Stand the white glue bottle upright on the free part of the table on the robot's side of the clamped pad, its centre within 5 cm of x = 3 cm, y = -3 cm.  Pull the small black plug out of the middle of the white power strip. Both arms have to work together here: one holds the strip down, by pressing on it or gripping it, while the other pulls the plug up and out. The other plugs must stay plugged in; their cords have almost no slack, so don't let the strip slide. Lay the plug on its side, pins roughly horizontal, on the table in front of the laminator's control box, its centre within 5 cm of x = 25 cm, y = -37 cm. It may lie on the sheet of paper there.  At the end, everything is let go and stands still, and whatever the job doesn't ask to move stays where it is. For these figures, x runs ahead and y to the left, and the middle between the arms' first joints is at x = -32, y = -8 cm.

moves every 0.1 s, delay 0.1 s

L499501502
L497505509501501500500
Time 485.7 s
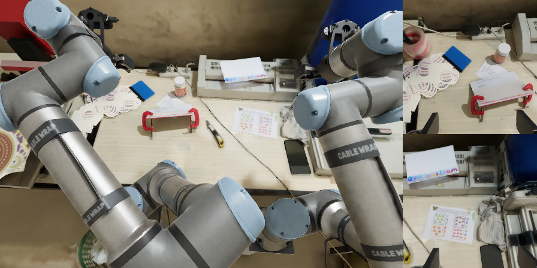C559 R585636377504588547600500492088 L432635388504587548600499492088

L495511518501502500500
L492519530502504500500
L491528543503506500500
L492537554504507500500
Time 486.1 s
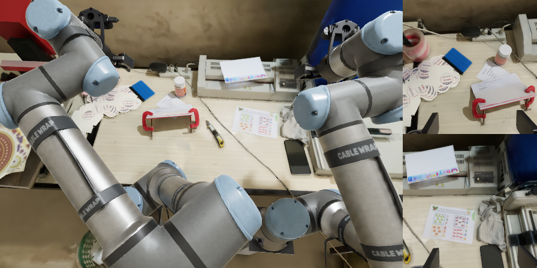C559 R585636377504588547600500492088 L430638393505587549599500490088

L494547563505509499500
L499556569505510499500
L506566572505511499500
L514574573506511499500
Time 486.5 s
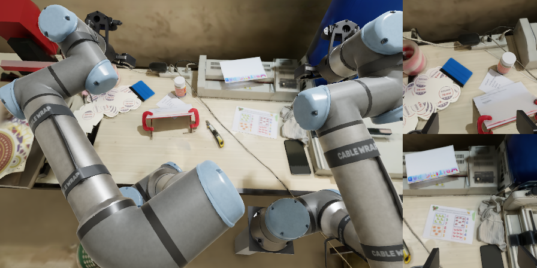C559 R585636377504588547600500492088 L429649408509585552598500483088

L523581571506512499500
L532586566507513499500
L541589559507513498500
L548590550506513498500
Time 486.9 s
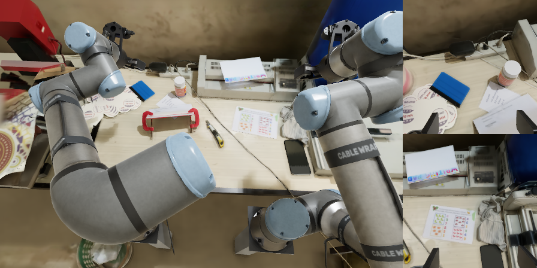C559 R585636377504588547600500492088 L434668425516582555596500473088

L553588540506513498500
L557585530506512498500
L558579521505512498500
L557572513505511498500
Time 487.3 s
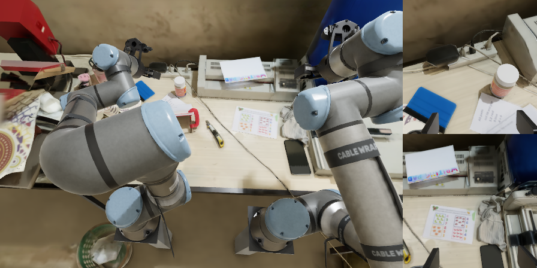C559 R585636377504588547600500492088 L445687434522579557593500464088

L553563507504510498500
L547554502504508498500
L538543499503507498500
L528531498502505499500
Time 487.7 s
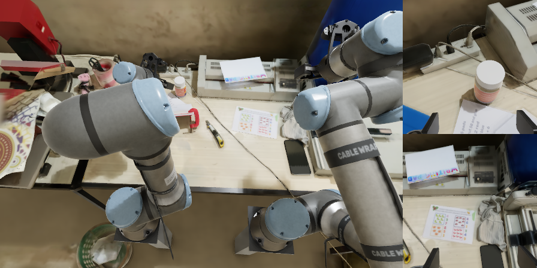C559 R585636377504588547600500492088 L458703436528577558590500456088

L518519498501503499500
L511511498
L506506499
L503503499
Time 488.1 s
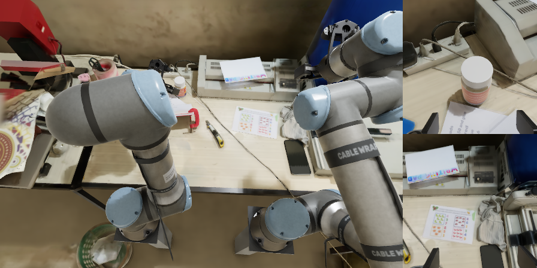C559 R585636377504588547600500492088 L463708436530576558589500454088

L502501500
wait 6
L501504504
L503509507
L505512511
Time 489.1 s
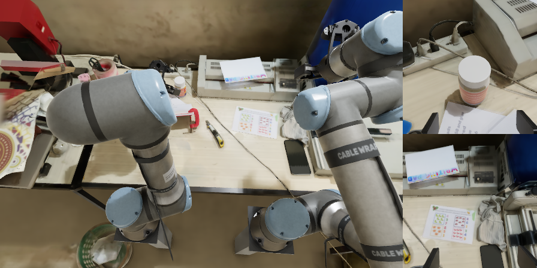C559 R585636377504588547600500492088 L464709436531576558588499453088

L506515514
L507516515
L507516515
L508517515
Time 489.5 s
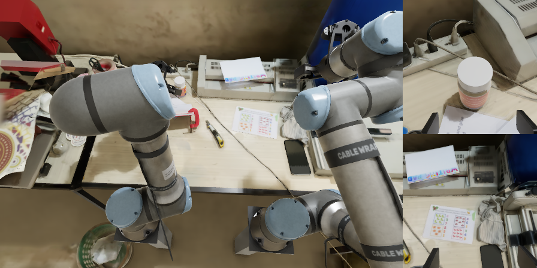C559 R585636377504588547600500492088 L465712439531576558588499453088

L508517515
L508517515
L508518516
L508518516
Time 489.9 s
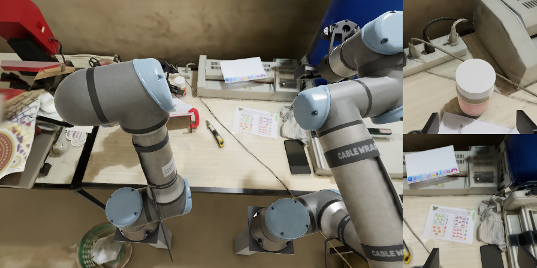C559 R585636377504588547600500492088 L468717443531576558588499453088

L507517515
L507517515
L507517515
L507517516
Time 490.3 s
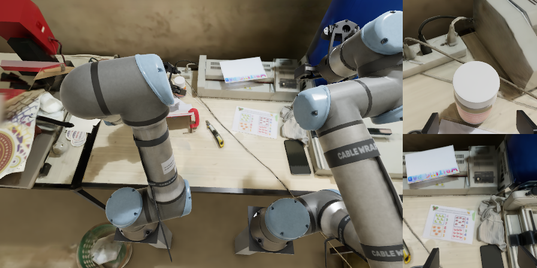C559 R585636377504588547600500492088 L470721446531576558588499453088

L508517516
L508518516
L507517515
L506514513
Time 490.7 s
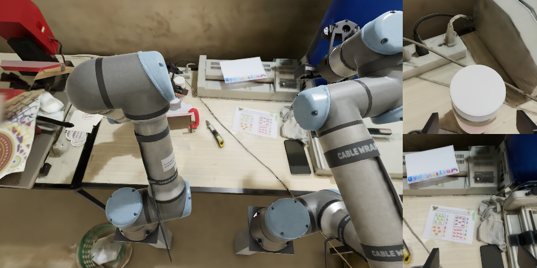C559 R585636377504588547600500492088 L471725449531576558588499453088

L505512510
L503508507500500500460
L502506505500500500460
L501503503500500500460
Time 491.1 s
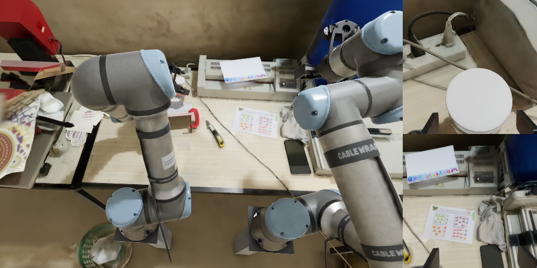C559 R585636377504588547600500492088 L473728452531576558588499453088

L500502502
L500501501501500500460
L499500501501500500460
L500501500500500500460
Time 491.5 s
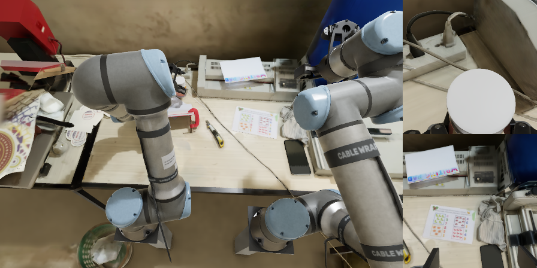C559 R585636377504588547600500492088 L473728453531575558588500453056

L500501500500500500460
L500495499500500500460
L500489499
L500483499
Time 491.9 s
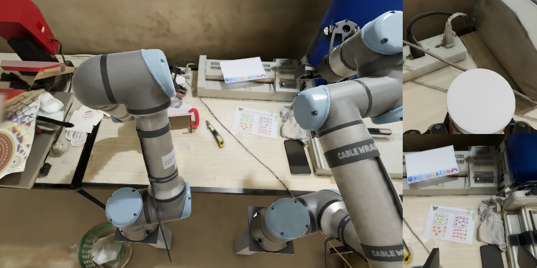C559 R585636377504588547600500492088 L473728453531575558588500453056

L499477500
L499474500
L499474501
L500473501
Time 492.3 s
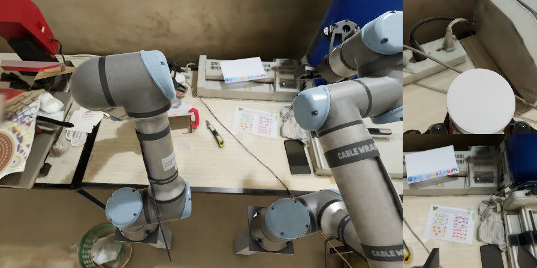C559 R585636377504588547600500492088 L473724452531576558588499453056

L500473501
L500472501
L500472501
L500471501
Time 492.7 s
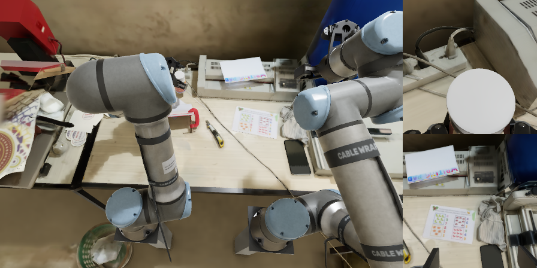C559 R585636377504588547600500492088 L473719452531576558588499453056

L500472501
L500478501
L500485501
L500490501
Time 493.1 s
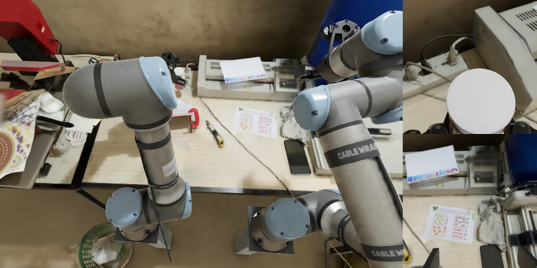C559 R585636377504588547600500492088 L473712452531576558588499453056

L500494501
L500495500
L500496500
L500496500
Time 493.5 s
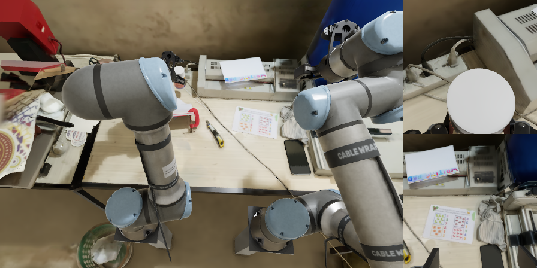C559 R585636377504588547600500492088 L473712452531576558588499453056

L500498500
hold
hold
hold
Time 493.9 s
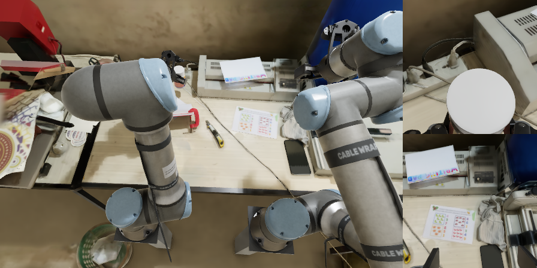C559 R585636377504588547600500492088 L473711452531575558588500453056

hold
L504497495
L513489481499499501490
L527478459
L541468433498497501490
L552461406498496501490
L556459383499495501490
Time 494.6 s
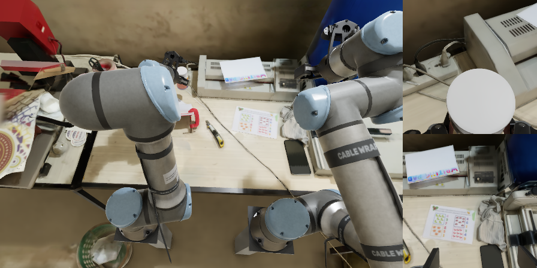C559 R585636377504588547600500492088 L480705442530576558589500454056

L544470403499496500490
L541475392500496500490
L535483387500495500490
L531490379500495500490
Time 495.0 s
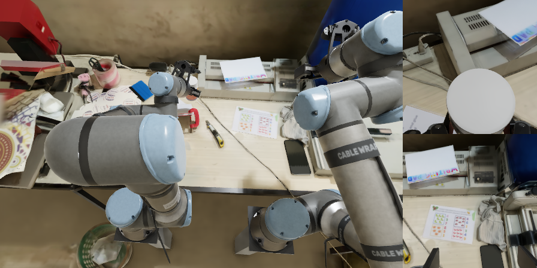C559 R585636377504588547600500492088 L490697419528576559590500457056

L525497380501495500490
L518503394501495499490
L511507419501496499490
L505507447
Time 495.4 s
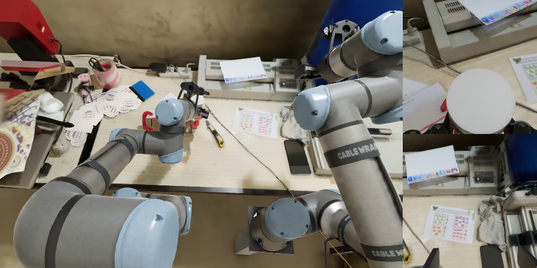C559 R585636377504588547600500492088 L497695389525576561592500461056

L502506469
L501504484
L500503492
L500502496
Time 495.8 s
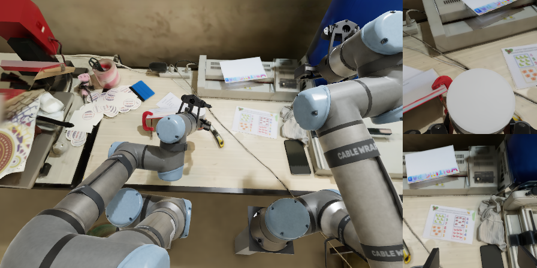C559 R585636377504588547600500492088 L497696382525575561593500463056

L500502498
hold
hold
hold
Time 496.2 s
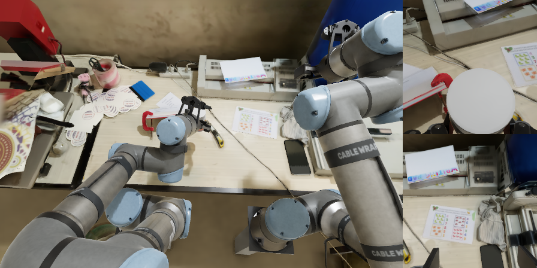C559 R585636377504588547600500492088 L497696381525575561593500463056

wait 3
L500501502
L501507504
L501518506
L502530507
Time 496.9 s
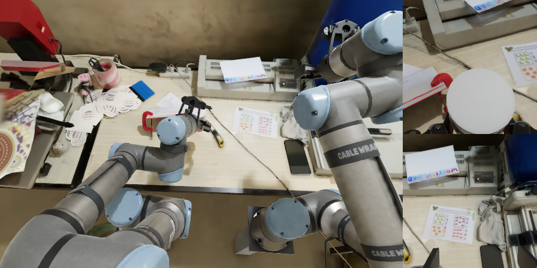C559 R585636377504588547600500492088 L497697381525575561593500463056

L502543506
L502551503
L501557499
L501558493
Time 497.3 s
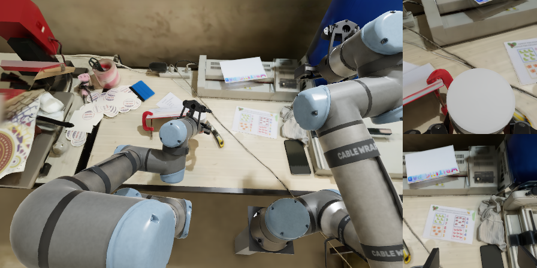C559 R585636377504588547600500492088 L498706383525575561593500463056

L500556488
L499551484
L499543482
L499534483
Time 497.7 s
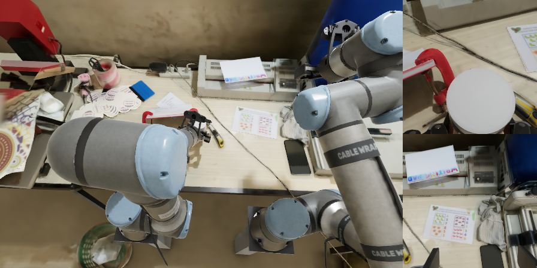C559 R585636377504588547600500492088 L498721381525575561593500463056

L499524485
L499515489
L499509493
L499505496
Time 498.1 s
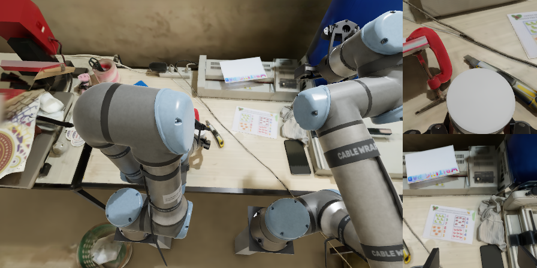C559 R585636377504588547600500492088 L497726378525575561593500463056

L500503497
L500501498
hold
hold
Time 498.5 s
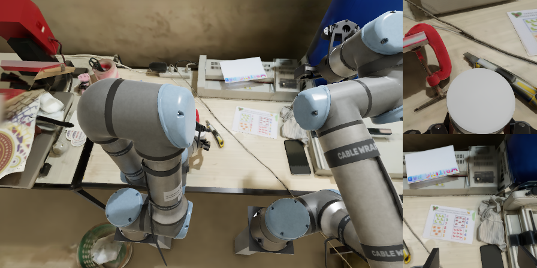C559 R585636377504588547600500492088 L497727377525575561593500463056

L500502499
L500503500
L500504500
L500504500
L500503500500500500532
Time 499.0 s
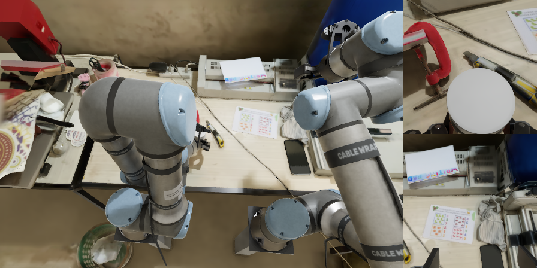C559 R585636377504588547600500492088 L497728377525575561593500463056

L500502500500500500532
L500501501500500500532
L500501501500500500532
L500495499500500500528
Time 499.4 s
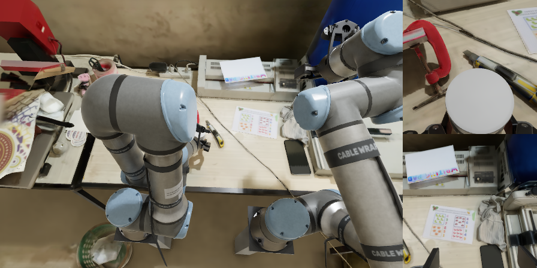C559 R585636377504588547600500492088 L497728377525575561593500463075

L499489498500500500513
L499483497
L498479496
L498477495
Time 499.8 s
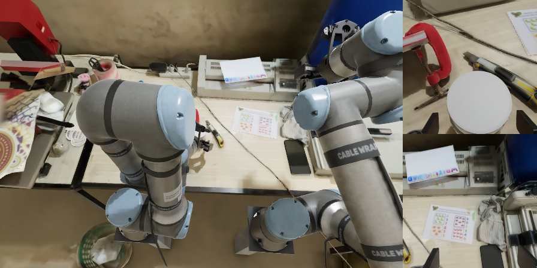C559 R585636377504588547600500492088 L497726377525575561593500463088

L498476494
L498475494
L498477494
L498476496
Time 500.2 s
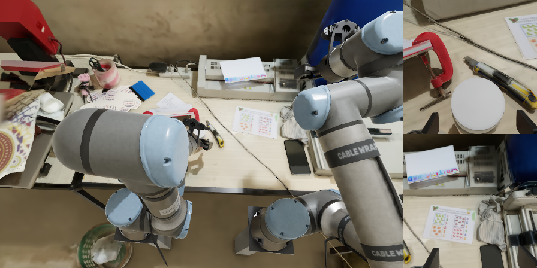C559 R585636377504588547600500492088 L497720375525575561593500463088

L499476498
L499475499
L500475500
L500475500
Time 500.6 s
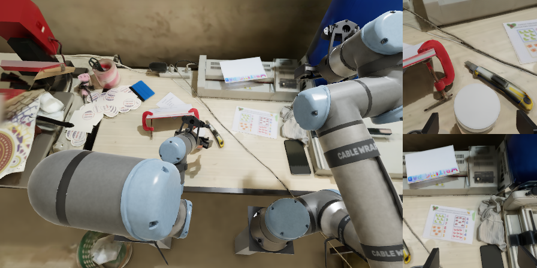C559 R585636377504588547600500492088 L496714375525575561593500463088

L500474500
L500477500
L500477500500500500460
L500477500500500500460
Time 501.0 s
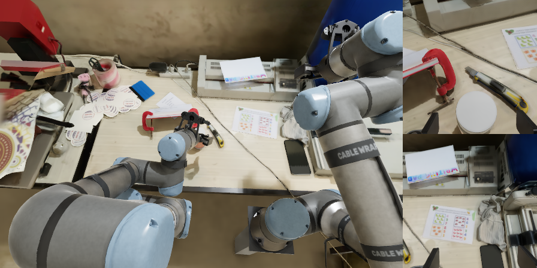C559 R585636377504588547600500492088 L496709375525575561593500463088

L500478500500500500460
L500483500
L500488500500500500460
L500493500500500500460
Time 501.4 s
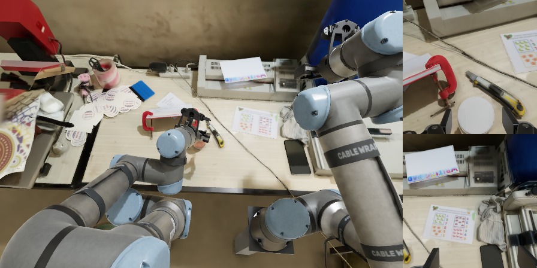C559 R585636377504588547600500492088 L496705375525575561593500463054

L500496500500500500460
L500498500500500500460
L500498500500500500462
L500499500500500500475
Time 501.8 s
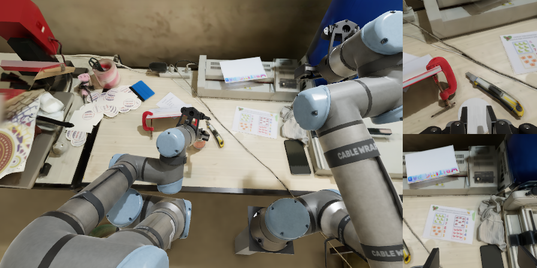C559 R585636377504588547600500492088 L496703375525575561593500463018

L500499500500500500489
L500500500500500500493
hold
hold
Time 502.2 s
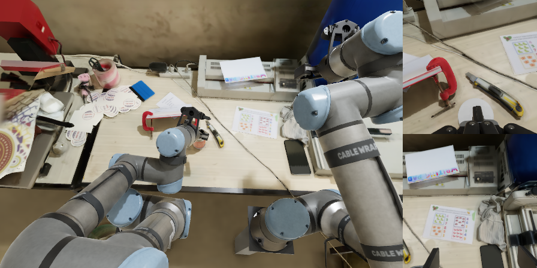C559 R585636377504588547600500492088 L496703375525575561593500463000

hold
L501500504499500499500
L503498514497499497500
L505496530494497492500
L507495550490494487500
L507495571487491482500
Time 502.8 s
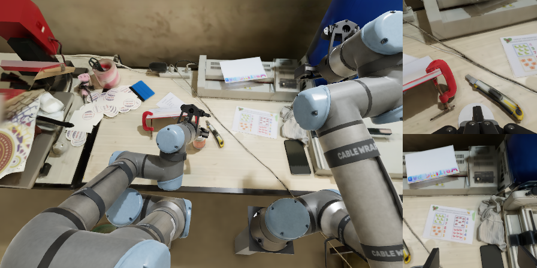C559 R585636377504588547600500492088 L497703379526576559593495464000

L504497592484488477500
L498501610481486472500
L489507626479483468500
L488507600483487474500
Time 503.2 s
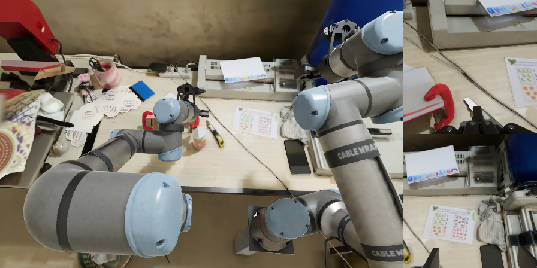C559 R585636377504588547600500492088 L498702402536578551593473476000

L478513608482485471500
L467520613481484469500
L453527624480481465500
L459524599484484472500
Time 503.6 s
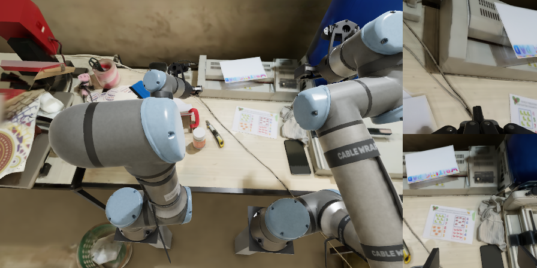C559 R585636377504588547600500492088 L494704425547576545587451491000

L448530600484483470500
L440535596484483469500
L430541596484482467500
L443533574488486474500
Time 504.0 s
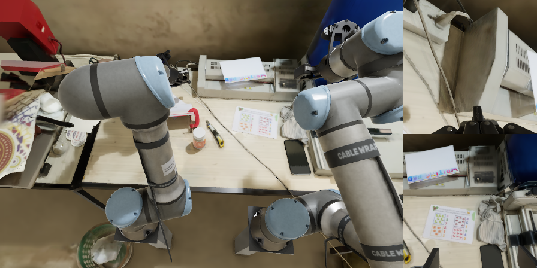C559 R585636377504588547600500492088 L483711450559568542572431511000

L440535567488487475500
L443533557490488477500
L447531549491489480500
L456526538493491484500
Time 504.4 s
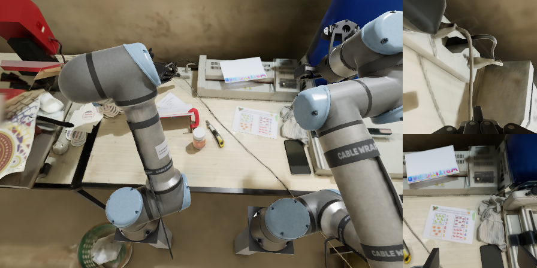C559 R585636377504588547600500492088 L467721470569558543551419528000

L470518525495494489500
L482511514497496493500
L490506507499498496500
L495503503
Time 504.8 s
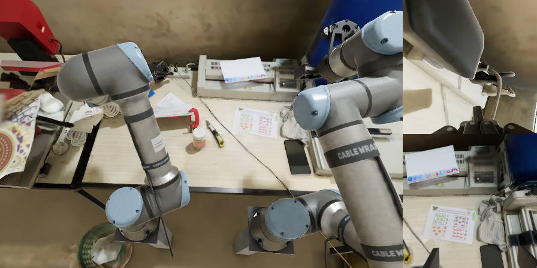C559 R585636377504588547600500492088 L461724475572554545542416533000

L498502502
L499501501
hold
hold
